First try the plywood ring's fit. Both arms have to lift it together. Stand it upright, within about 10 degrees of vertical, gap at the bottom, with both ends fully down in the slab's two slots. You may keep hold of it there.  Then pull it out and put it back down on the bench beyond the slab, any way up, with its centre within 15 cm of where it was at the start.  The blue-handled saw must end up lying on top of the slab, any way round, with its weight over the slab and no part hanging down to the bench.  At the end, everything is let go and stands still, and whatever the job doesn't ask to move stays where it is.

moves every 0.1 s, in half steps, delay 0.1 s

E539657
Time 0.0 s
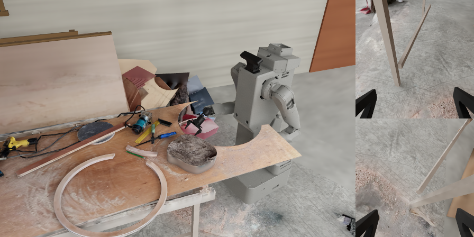C534 R520873744435562457426461556089e641866829 L582872641420535450446499584089e714863730 E502534

E540656
E520611
E501537
hold
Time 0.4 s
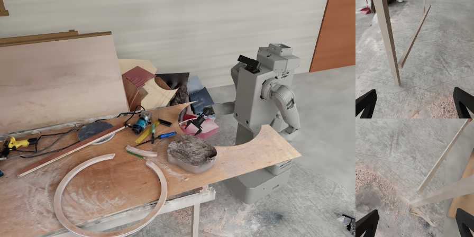C534 R520873744435562457426461556089e641866829 L582872641420535450446499584089e714863730 E508558

hold
R501500498497498503500 L500524500495500506500
R502500494495496503500 L500546500490500512500
R506502490492492506500 L518560484488496511500
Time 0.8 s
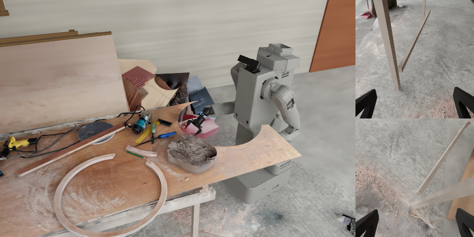C534 R520872743434561455426461555089e642866829 L581873640419528449446499584089e714863730 E508558

R505502488489488509500e533496483 L537560466491492508500
R505504491491490508500e532498480 L538542461491492508500e519494490
R506504490489492507500 L540522455496490505500e517496486
R506500487488488508500 L543510452499490502500
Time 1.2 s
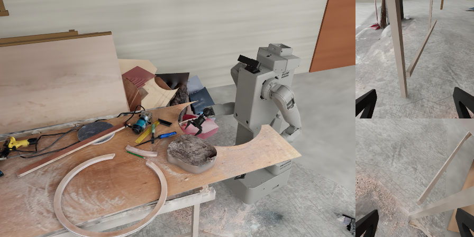C534 R521872740435552445425460552089e646865827 L587883634420519443442500582089e717862731 E508558

R506502487487488510500 L553504440500486500500
R502504494492492506500 L535502459500490500500
R504504493492492506500 L534504466500492500500
R503498487488488511500 L542506459500490500500
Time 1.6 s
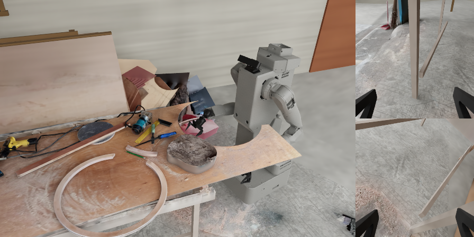C534 R522872737436544437423460549089e648865828 L595882624424518437436500577089e719862729 E508558

R506502487487486512500 L556506445500486500500
R505506494492490506500 L539506463500490500500
R502504494492492506500 L536504470500492500500
R502498488488490511500 L545504462500490500500
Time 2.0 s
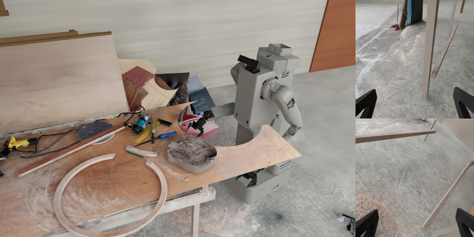C534 R523871735439534428422458546089e649864830 L603882616429517432431500572089e720861729 E508558

R505500488487488512500 L559504448500486500500
R504504495492492506500 L542508465501490498500
R503502497493492505500 L539506472501492498500e514494493
R502498491492492506500 L550504466501490498500e516494493
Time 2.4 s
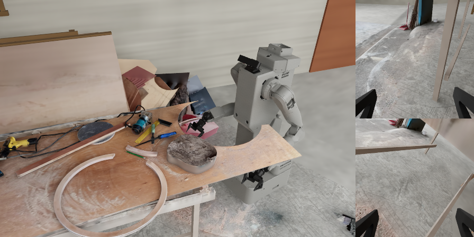C534 R524871733442526423421457544089e648864831 L612882608434517427426501567089e720861728 E508558

R502498491491490508500 L565504453500486497500
R500500494495494506500 L548504465498490499500
R500498497496496505500 L540506474500492500500
R498496496496496505500 L549506470503490500500
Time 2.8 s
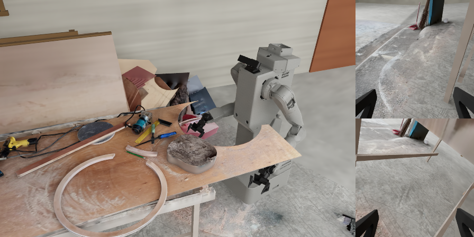C534 R525871731445520419421456542089e648864832 L622882600440517422421501561089e722860727 E508558

R498496496496496505500 L566504459501486498500
R498496496 L549506473501490498500
R498486499 L545508478501490498500
R497478500 L554506473502488501500
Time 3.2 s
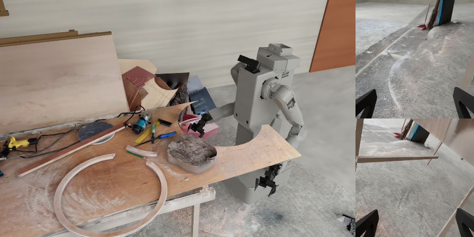C534 R525871731446518418421455542089e647864832 L632882593446517417416501555089e724860727 E508558

R498474499 L569504464500486500500
R497480500 L551506477501490498500e514494496
R497468500 L547508482501492498500
R497454500 L556506477501490498500
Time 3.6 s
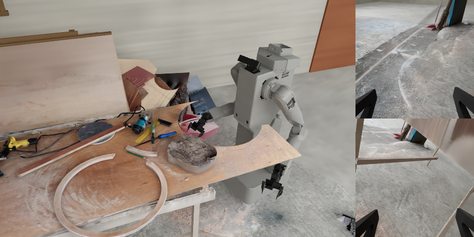C534 R525868731447519418420456541089e647864832 L643882588453517413412500548089e725859727 E508558

R496438499 L571502468501486498500
R496456499 L551502480500490500500
R497450500 L547506485500492500500
R499436502 L558506481503490500500
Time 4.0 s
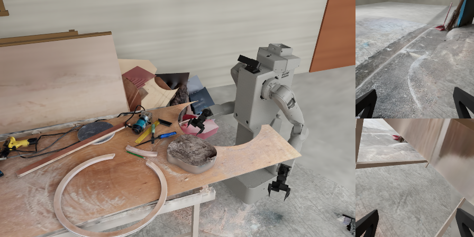C534 R525859731447519418420456541089e645864832 L654882583459516410409501541089e726858727 E508558

R497422500 L577504473501486498500
R497440497 L554504483501490498500
R497448497 L545510490503490500500
R497444500 L547508490502490501500
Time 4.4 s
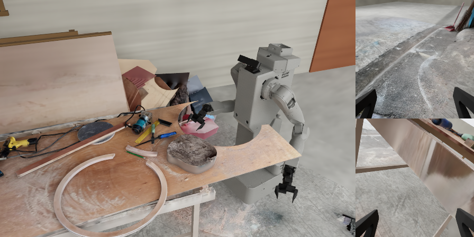C534 R525848731446518417421455542089e642865832 L665881578466517407406501535089e728858727 E508558

R496432502 L561506486500488500500
R498424499 L564506486501488498500
R498424499 L566506487503488500500
R498420499 L571506487503488500500
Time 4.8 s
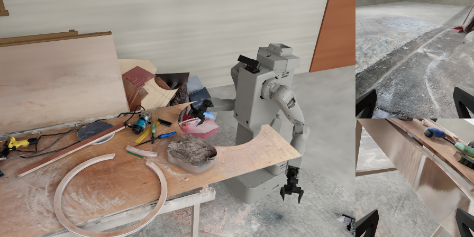C534 R524836731446519418420456542089e638866831 L675881575473516405404501528089e728857728 E508558

R497416500 L576506488501486498500
R498436499 L555508494501490498500
R498440499 L555508497502490501500
R498440499 L566506496502488501500
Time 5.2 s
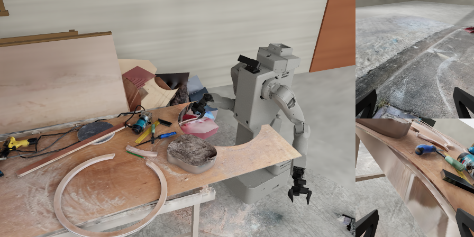C534 R525822731447519418420456542089e629868829 L688881572481517403402501520089e729856729 E508558

R496430499 L580506494500486500500
R498444499 L557506498501490498500
R498450499 L554508501501490498500
R500452500501500498500 L562506500502488501500
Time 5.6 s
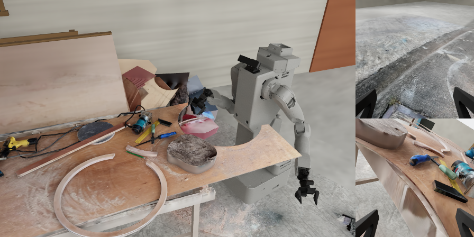C534 R524812731447519418420456542089e620869827 L701881571488516402401501512089e730855730 E508558

R497440500 L579506499502486501500
R497448500 L560506500501490498500
R497454500504498501500 L554500504501490498500
R500454500508498496500 L560492503502488501500
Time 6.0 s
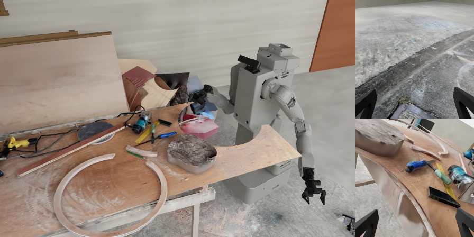C534 R524804731447520418420457541089e611869825 L712881570495516401400501505089e731855731 E508558

R497434500507500501500e409494478 L577484502500486500500
R498450499e445498469 L554490504501492498500
R497444500503500500500 L540460502503494500500
R500438500509500492500 L541424501503492500500
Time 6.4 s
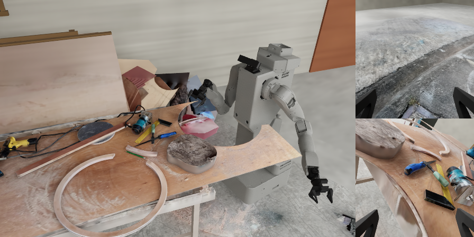C534 R525797731449528419418457537089e597869818 L724878571503518402400500497089e733853732 E508558

R494422500507502495500e443504282 L531400497e505494507
R497420497504502495500e442492289 L510412498e500500503
R501426496504502493500e433478319 L493430499
R500438497e442476370 L489458501
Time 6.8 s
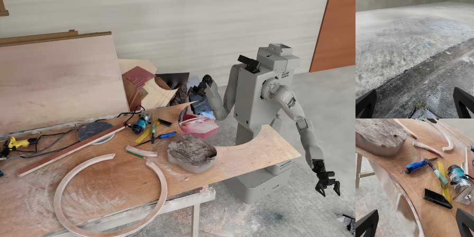C534 R524788731449534421417456534089e590868798 L728860570505517402400501495089e735852732 E508558

R500444497501502496500e442474410 L500450500
R498452499501500498500 L504436498e491486495
R497462500504500498500 L503424497e488470495
R499476502 L497440497
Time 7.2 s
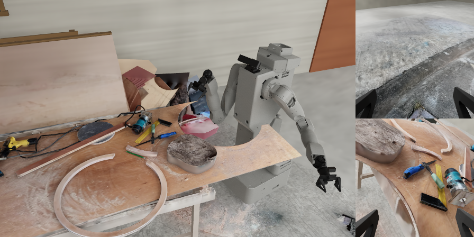C534 R525780731450536421416457534089e583864785 L730851570506517402400502494089e735851732 E508558

R499476502505502497500 L493440499
R499476502507502495500 L497432497
R499474502508502494500 L500420497
R500476500507500495500 L500430497e490462494
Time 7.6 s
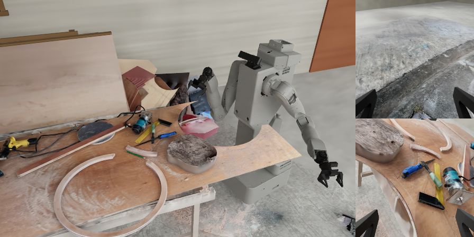C534 R524776731450539423416458534089e584857787 L729838570506517402400501494089e734844731 E508558

R499480502505500497500 L498444496e488466495
R499484502 L495450496
R499488502504500498500 L495456496
R500488500 L500462497
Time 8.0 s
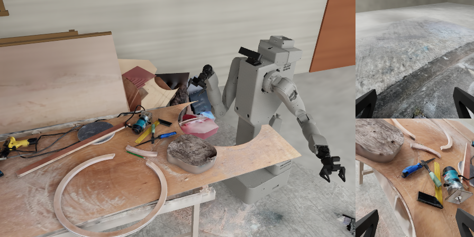C534 R524773731450542424415459533089e586852789 L729830569506518402400501494089e733838730 E508558

R500490500504502498500 L500466497
R500492500 L498472499498502499500
R500492500 L498476499e491496495
R499494502 L500480497e488494495
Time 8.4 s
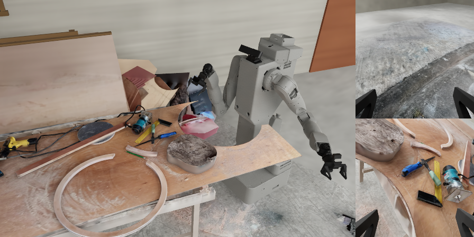C534 R524772731450543425415459533089e587849790 L729825569505517402400502495089e733835730 E508558

R499494502 L500480497
R500494500501500498500 L496482499
R500494500 L497488500
R500496500 L500490500
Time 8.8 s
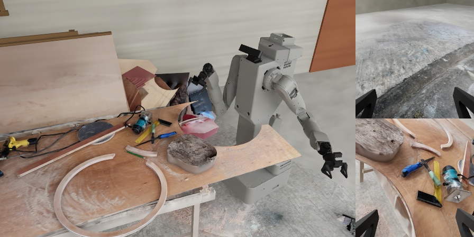C534 R524771731450543425415459533089e587849790 L729822569505517402400502495089e733835729 E508558

R498498499 L500496500
hold
Le494506498
Le494506498
hold
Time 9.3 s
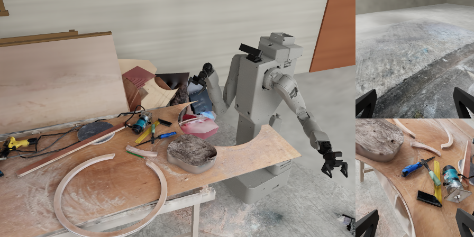C534 R524771731450544425415459533089e587848790 L729822569505517402400502495089e733834729 E508558

hold
hold
R500490500 L501468498501502498500
R500482500504500498500 L501438496501502496500
R500476500505500497500e510456513 L498416493e509450486
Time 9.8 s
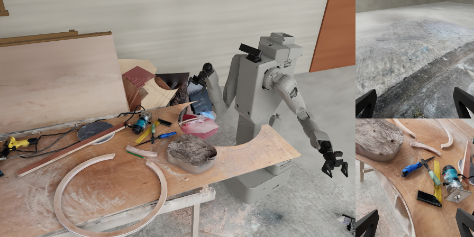C534 R524771731450544425415459533089e587847791 L730818569505518402400502495089e733833728 E508558

R500476500e508460512 L494432495498504496500
R502474501 L498432496
R500474500504498498500 L500430494501504496500
R500472500 L498418493500506494500
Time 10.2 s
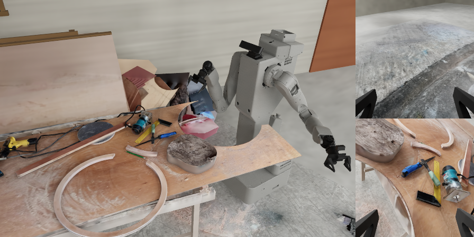C534 R524768731451546426414460532089e588842792 L729808568504518402400504497089e735827726 E508558

R500476500 L497430495498506496500e500470484
R500476500501498498500e504466508 L497436495498506496500e494472485
R503472500 L492434494501504496500
R503468500503498497500 L496420492500506494500
